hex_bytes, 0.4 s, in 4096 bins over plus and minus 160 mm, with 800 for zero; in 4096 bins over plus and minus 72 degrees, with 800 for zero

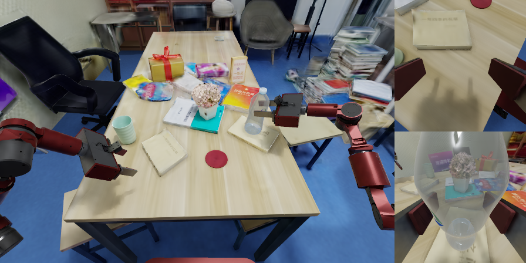R 245 465 602, -86 29 43, 45 0 89, 65. L -238 502 370, 48 82 32, 55 0 -83, 91. Base. Head 0 45. Camera 613, -1 70 71, 100 1 0

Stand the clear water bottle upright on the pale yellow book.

7AC7F98238088057FBBB6800800800800800800019800800800800800
